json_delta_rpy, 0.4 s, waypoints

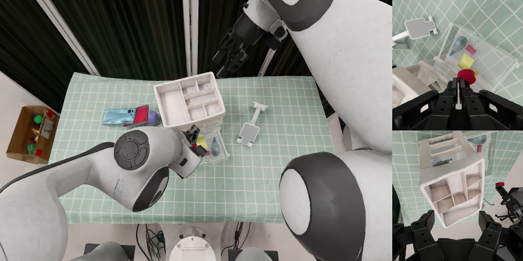R 587 -100 336, -29 51 -81, -96 -15 25, 65. L 386 -23 206, 36 -29 -89, -65 60 -46, 3. Camera 166 -40 848, 38 0 -93, 3 -100 1

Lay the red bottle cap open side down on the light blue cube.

{"right": {"position": {"x": -59.0, "y": -41.9, "z": 8.0}, "rotation": {"roll": 12.1, "pitch": 21.8, "yaw": -12.7}}, "left": {"position": {"x": 7.8, "y": 2.1, "z": 86.0}, "rotation": {"roll": -27.0, "pitch": 6.4, "yaw": 10.5}, "grip": 0.00}}
